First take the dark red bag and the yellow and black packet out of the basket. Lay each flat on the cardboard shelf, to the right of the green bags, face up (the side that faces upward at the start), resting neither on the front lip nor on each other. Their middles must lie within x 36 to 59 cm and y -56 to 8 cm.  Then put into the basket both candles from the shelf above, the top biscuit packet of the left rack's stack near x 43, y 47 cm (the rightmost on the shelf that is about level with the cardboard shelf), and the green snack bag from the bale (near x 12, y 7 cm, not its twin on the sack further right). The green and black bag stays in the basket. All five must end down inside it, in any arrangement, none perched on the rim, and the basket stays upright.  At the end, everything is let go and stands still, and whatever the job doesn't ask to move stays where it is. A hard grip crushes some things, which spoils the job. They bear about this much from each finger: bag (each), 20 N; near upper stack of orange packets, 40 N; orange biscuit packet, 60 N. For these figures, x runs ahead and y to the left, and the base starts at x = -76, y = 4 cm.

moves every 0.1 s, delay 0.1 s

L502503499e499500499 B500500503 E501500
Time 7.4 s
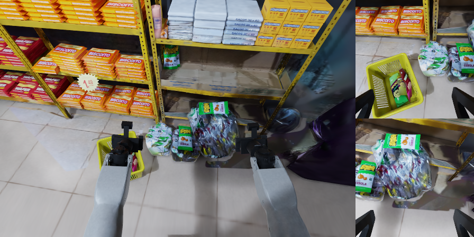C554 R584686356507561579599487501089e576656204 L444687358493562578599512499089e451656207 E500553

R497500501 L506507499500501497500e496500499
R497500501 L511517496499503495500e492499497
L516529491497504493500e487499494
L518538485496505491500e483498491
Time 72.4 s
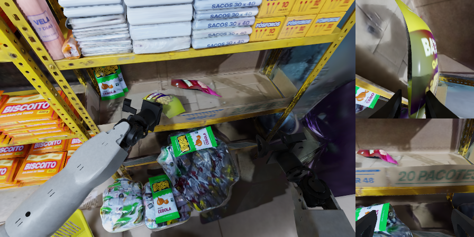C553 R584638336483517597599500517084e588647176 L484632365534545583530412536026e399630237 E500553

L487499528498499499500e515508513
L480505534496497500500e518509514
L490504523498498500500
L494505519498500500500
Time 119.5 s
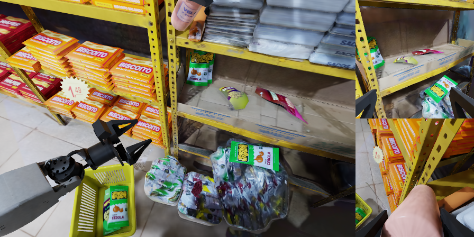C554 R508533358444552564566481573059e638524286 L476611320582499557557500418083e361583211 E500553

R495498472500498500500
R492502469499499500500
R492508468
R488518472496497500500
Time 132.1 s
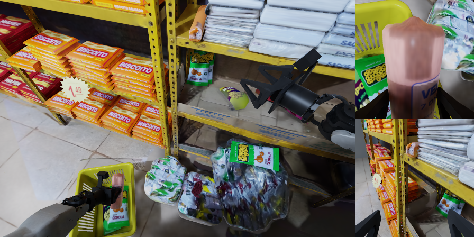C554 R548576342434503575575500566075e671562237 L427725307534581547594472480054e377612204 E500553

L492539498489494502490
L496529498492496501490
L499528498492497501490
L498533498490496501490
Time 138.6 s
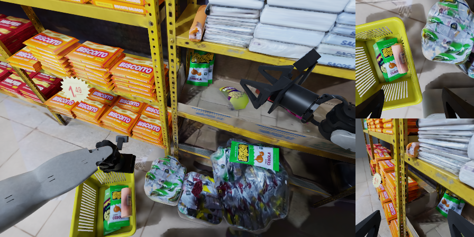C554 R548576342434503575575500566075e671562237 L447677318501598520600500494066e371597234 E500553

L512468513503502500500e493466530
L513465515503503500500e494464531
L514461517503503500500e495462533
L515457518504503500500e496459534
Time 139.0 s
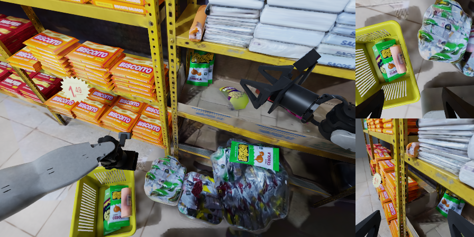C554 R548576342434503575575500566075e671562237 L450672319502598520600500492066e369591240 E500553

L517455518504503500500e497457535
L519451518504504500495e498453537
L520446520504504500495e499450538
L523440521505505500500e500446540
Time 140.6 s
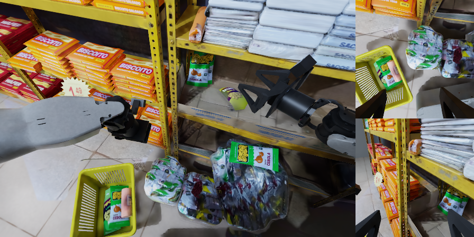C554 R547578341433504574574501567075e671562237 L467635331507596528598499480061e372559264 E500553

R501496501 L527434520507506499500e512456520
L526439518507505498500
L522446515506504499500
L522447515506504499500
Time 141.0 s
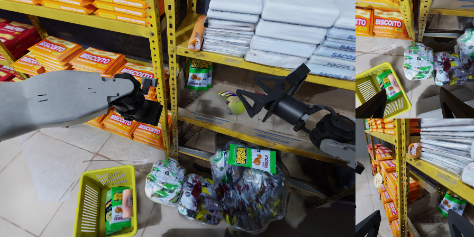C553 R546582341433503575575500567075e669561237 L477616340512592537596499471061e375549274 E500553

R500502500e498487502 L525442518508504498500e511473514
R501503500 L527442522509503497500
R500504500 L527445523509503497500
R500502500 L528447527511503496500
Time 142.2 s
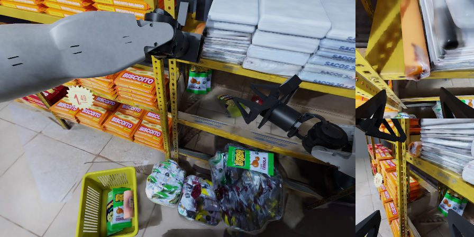C552 R548590343434503575575500566075e669566238 L510576371532560573593496463061e391547292 E500553

L498498500
L498498501
L498498501
L499498500
L499498500
L500498500
hold
L500498500
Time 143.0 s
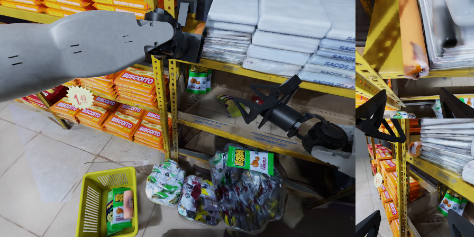C552 R548591343434503575575500566075e669566238 L510577371532561572593495463061e392548292 E500553

hold
L500498500
L503504505
L506510509500499500500
L508514510
L510514507
L509509505500500500500
L506505506
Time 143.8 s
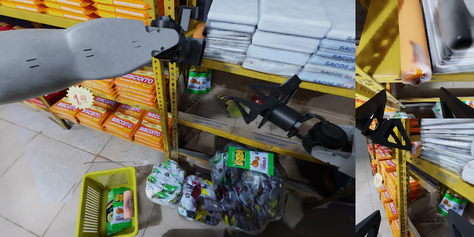C552 R548591343434503575575500566075e669566238 L512581374531561572593495464061e394550294 E500553

L505504506
L504505506
L503503503
L503502503
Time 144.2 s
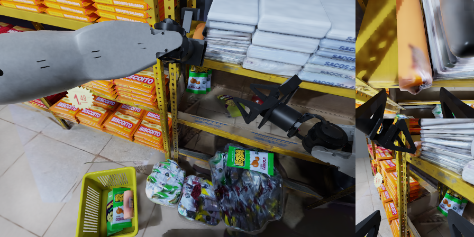C552 R548591343434503575575500566075e669566238 L513583376531561573593495465061e396551295 E500553

L504502505
L504502506e506506504
L504502503e504505503
L502503500
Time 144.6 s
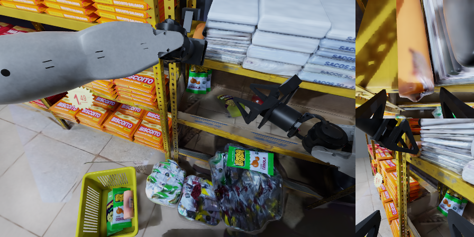C552 R548591343434503575575500566075e669566238 L513584378531561573593494465061e397552296 E500553

L501502500
hold
L501498500
L501498500
L501498500
L501498500
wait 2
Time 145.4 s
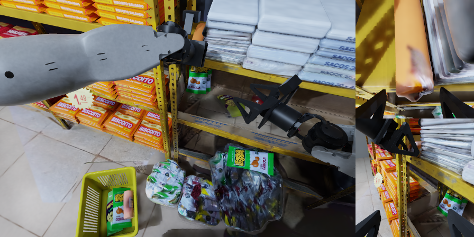C552 R548591343434503575575500566075e669566238 L514585378531561573593495465061e397553296 E500553

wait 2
L497498503500499500495
L494498506500499500495
L492498508500499500495
L491498508
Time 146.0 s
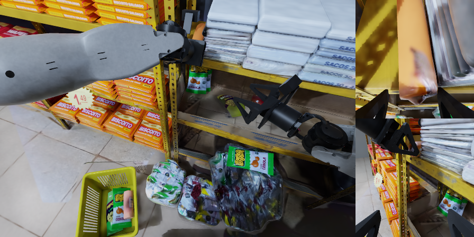C552 R548591343434503575575500566075e669566238 L513585379531561573594495465055e397553296 E500553

L494498509500500500495
L494497511
L496497514
L499497514
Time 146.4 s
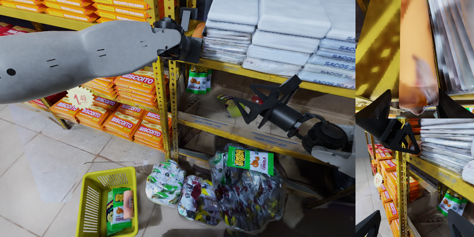C552 R548591343434503575575500566075e669566238 L512585383531561573593494465050e397553296 E500553

L501497514
L503498512
L503498507500500500490
L501498503500500500490e503503502
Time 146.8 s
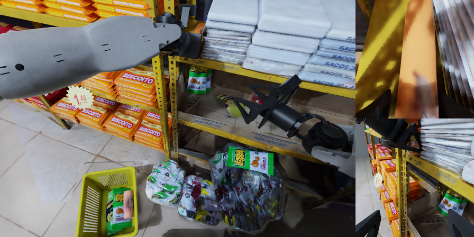C552 R548591343434503575575500566075e669566238 L512585388531561573594495465047e399553298 E500553

L499498501500499500481e501503500
L498499501500499500481
L498500501500499500481
L498500501500499500490
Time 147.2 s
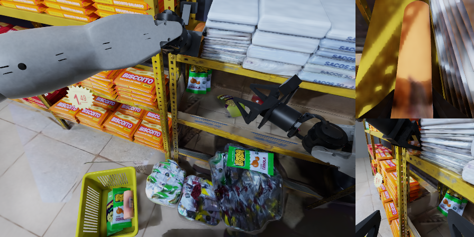C552 R548591343434503575575500566075e669566238 L512584388531561573593495465038e400553298 E500553

L498500500500500501490
L497497498499500501490
L497493496
L496489491
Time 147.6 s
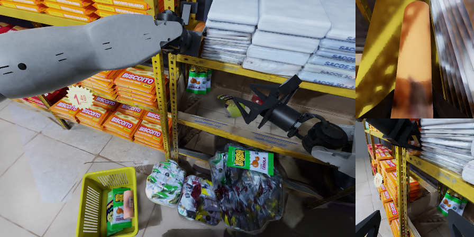C552 R548591343434503575575500566075e669566238 L512584388530561573594495465037e399553298 E500553

L495488488
L495488488
L497488492
L498489493
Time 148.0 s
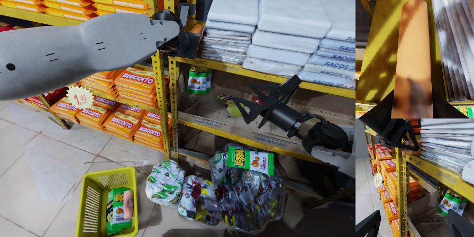C552 R548591343434503575575500566075e669566238 L510584384529563572594495465037e397552296 E500553

L499488493
L499488493
L500488497
L501488500
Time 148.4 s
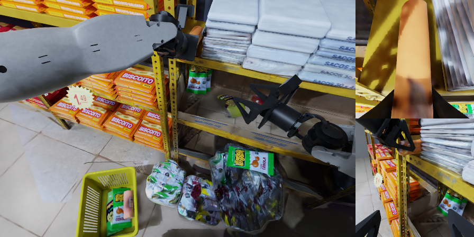C552 R548591343434503575575500566075e669566238 L509583381529564571594496465037e396552295 E500553

L502489501
L502489501
L502489501
L502490500
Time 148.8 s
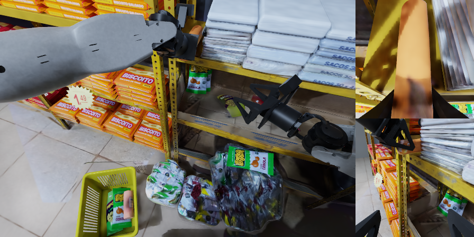C552 R548591343434503575575500566075e669566238 L509582381530563572594495465037e396552295 E500553

L501494500
L500497500
hold
hold
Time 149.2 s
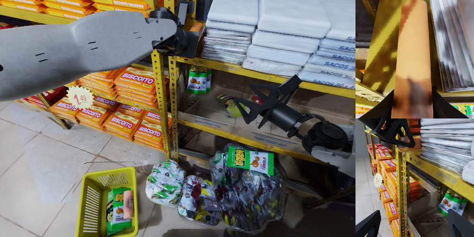C552 R548591343434503575575500566075e669566238 L509581381530562572594495465037e395551295 E500553

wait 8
L495498485
L490498471
L488498468
L487498470
L486497468
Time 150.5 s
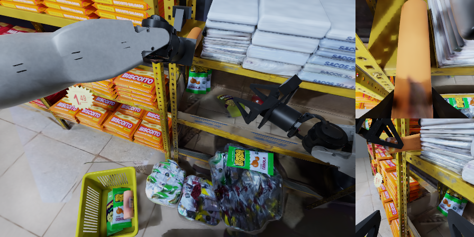C552 R548591343434503575575500566075e669566238 L506581372531562572593495465037e390552290 E500553

L488497470
L486499470500501499490
L484500469501502499490
L481500470
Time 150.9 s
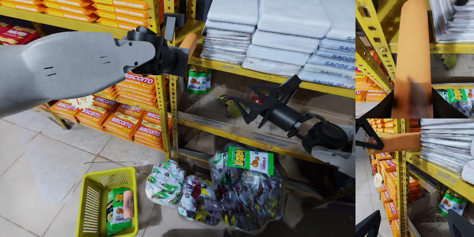C552 R548591342434503575575500566075e669566238 L501580360531562572593495464037e383552283 E500553

L477505473500506500490
L474509476500510499490
L472511481500508499490
L467513485500508499490
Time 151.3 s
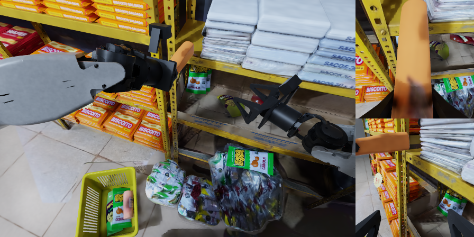C552 R548591343434503575575500566075e669566238 L494581349540560569589494454037e372553270 E500553

L468514484501511499490
L476510487500508499490
L472513489499507500490
L472514487500511499490
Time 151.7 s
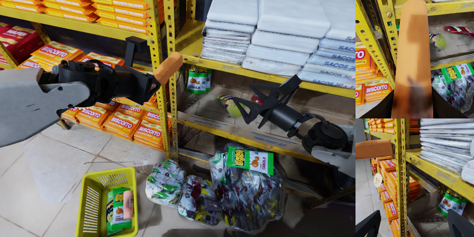C552 R547591343434503575575500566075e669566238 L483586344550558564581493442037e363555253 E500553

L478512490499507499490
L473517496499503502490
L476522496499507504490
L475526493497508504490
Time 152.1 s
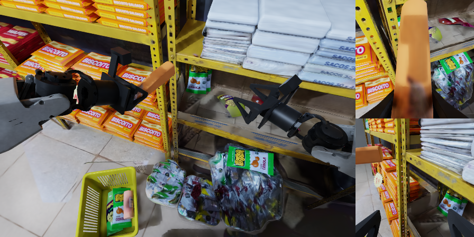C552 R548591343434503575575500566075e669566238 L475591341558558558573495432037e359555242 E500553

L472529499496504505490
L474531503496503507490
L478532504496503508490e500508498
L488522501497502505490e501508500
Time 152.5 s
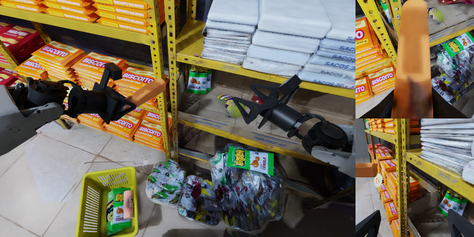C552 R548591343434503575575500566075e669566238 L465602341556565552568499427037e357557237 E500553

L488529503496502506490
L485542502493502509490
L484542505493501511490
L493521506497501506490
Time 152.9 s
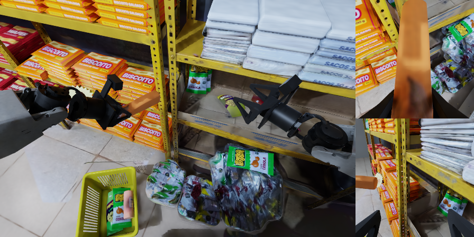C552 R548591343434503575575500566075e669566238 L459614342550573546566502425037e358559238 E500553

L496520507497501506490
L492529508495500509490
L491536509494500512490
L496525507496500507490e507511515
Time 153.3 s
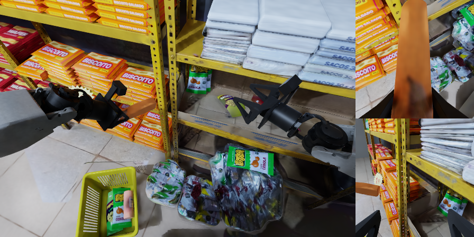C552 R548591343434503575575500566075e669566238 L454624345540581543565508425037e360561243 E500553

L497524506497499507490e507512514
L494530507496499509490
L489542505493498511490
L496528505496499507490
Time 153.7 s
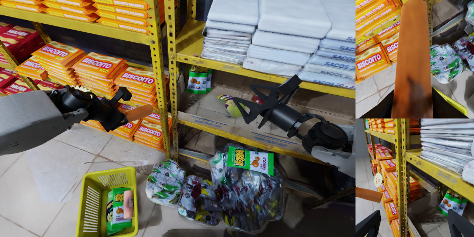C552 R548591343434503575575500566075e669566238 L449638349527588539565513425037e363565250 E500553

L497524504497498506490
L493527504498497507490
L488537503496496508490
L494529499496498505490
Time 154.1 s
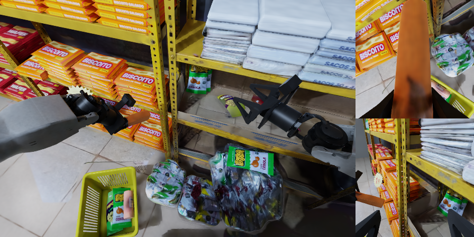C552 R548591343434503575575500566075e669566238 L447645352518590539566518427037e365568254 E500553

L496528496497498504490
L493529498499496505490
L490535497498494505490
L494528495497496503490
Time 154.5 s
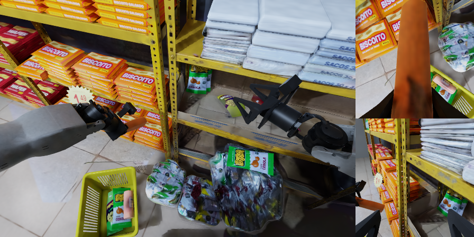C552 R548591343434503575575500566075e669566238 L442658352508592538569522431037e367572256 E500553

L494528491497496502490
L491530491499494502490
L490534491500493501490e503517494
L492527490498495501490e503514495
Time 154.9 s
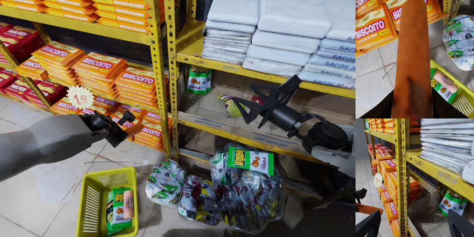C552 R548591343434503575575500566075e669566238 L439668350504593538573523435037e368576256 E500553

L492531484498494500490
L491533484499492499490
L489534484500491499490
L492526486499494500490
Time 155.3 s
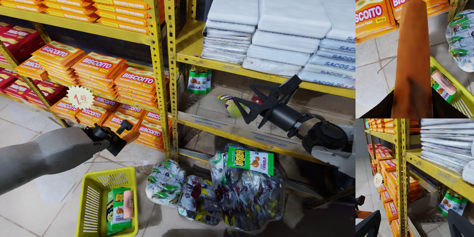C552 R548591343434503575575500566075e669566238 L435679346500592538579523443037e369581254 E500553

L493525484500494499490
L492526484502492497490
L489532480502490497490
L491526481499493498490
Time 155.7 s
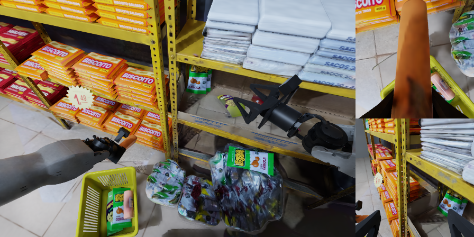C552 R548591343434503575575500566075e669566238 L432690341500591542586522453037e369585250 E500553

L489526479500493498490
L489525480503491496490e498510482
L486528477503489496490e498512479
L488527476500492497490
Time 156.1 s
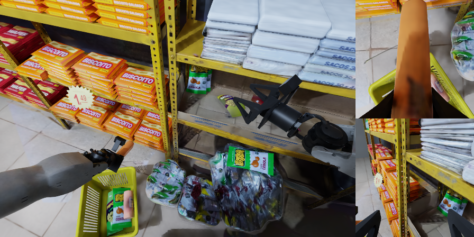C552 R548591343434503575575500566075e669566238 L429697337500589545591519462037e368588246 E500553

L487531470499492497490
L488530472501490495490
L487527476504488495490
L489520481501492497490
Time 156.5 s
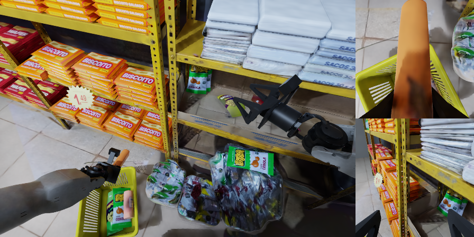C552 R548591343434503575575500566075e669566238 L425708328500588547596514475037e368592241 E500553

L489522479501493497490
L489524479503491496490
L488529474503489495490
L493524476499493496490
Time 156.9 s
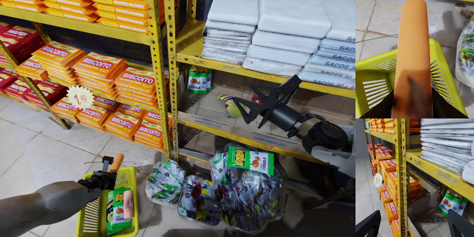C552 R548591343434503575575500566075e669566238 L419716323498585553599510488037e368594237 E500553

L494525477500494497490
L494526481502492496490
L495531479503490495490
L496525480500493496490
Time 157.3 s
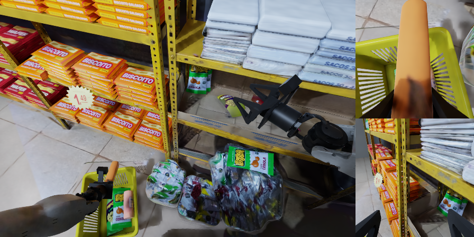C552 R548591343434503575575500566075e669566238 L415725316496583555600505499037e369598234 E500553

L497528479500495497490
L497530483501494496490
L494534484502492496490
L499527484500495497490e511517491
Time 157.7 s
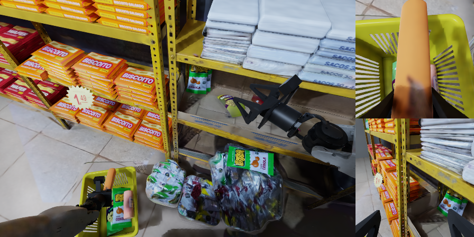C552 R548591343434503575575500566075e669566238 L411738310495582557599499511037e373604231 E500553

L501528484500496498490e513519492
L502534484500496497490
L499540484500495498490
L502529487499497498490
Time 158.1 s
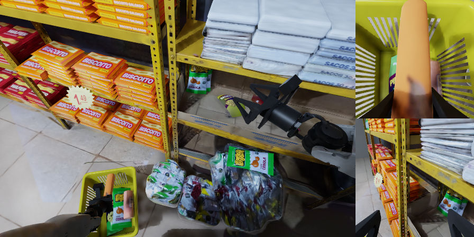C552 R548591342434503575575500566075e669566238 L410748306494581558599497515037e377611230 E500553

L506528491
L506532496
L499538497
L505528495500499499490
